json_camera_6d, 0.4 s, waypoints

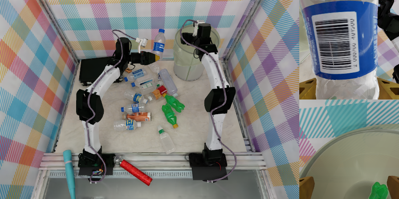R 243 -371 959, -9 -59 80, 99 -2 10, 82. L 36 -220 863, 98 -6 16, 17 28 -95, 57. Camera 970, -2 -50 -87
{"right": {"position": [0.243, -0.371, 0.959], "rotation": [0.040, -0.804, -0.594, 0.995, -0.023, 0.099], "gripper": 0.082}, "left": {"position": [0.036, -0.220, 0.863], "rotation": [-0.014, -0.959, -0.283, 0.174, 0.277, -0.945], "gripper": 0.057}}

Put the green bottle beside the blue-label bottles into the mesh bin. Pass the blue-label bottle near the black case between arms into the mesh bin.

{"right": {"position": [0.221, -0.329, 0.886], "rotation": [0.181, -0.844, -0.505, 0.886, -0.083, 0.456], "gripper": 0.083}, "left": {"position": [0.036, -0.220, 0.863], "rotation": [-0.014, -0.959, -0.283, 0.174, 0.277, -0.945], "gripper": 0.034}}
